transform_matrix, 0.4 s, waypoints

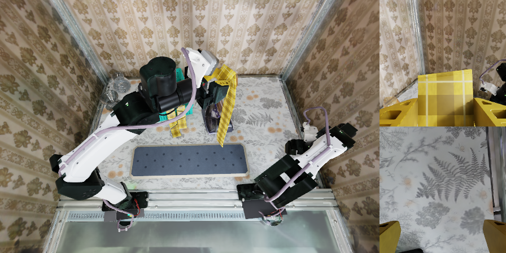R 133 -471 130, 30 -8 -95, -20 -98 2, 75. L 221 -100 502, 43 -90 -9, -90 -43 2, 44. Camera -124 1 852, 50 -1 -87, -7 -100 -3
right matrix: 0.934 -0.202 0.296 0.133 -0.186 -0.979 -0.081 -0.471 0.307 0.021 -0.952 0.130; gripper: 0.075
left matrix: 0.058 -0.903 0.426 0.221 -0.069 -0.430 -0.900 -0.100 0.996 0.023 -0.087 0.502; gripper: 0.044

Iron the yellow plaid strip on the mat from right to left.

right matrix: 0.965 -0.176 0.196 0.109 -0.174 -0.984 -0.027 -0.471 0.198 -0.008 -0.980 0.129; gripper: 0.073
left matrix: 0.017 -0.959 0.284 0.203 -0.007 -0.285 -0.959 -0.158 1.000 0.014 -0.012 0.509; gripper: 0.000
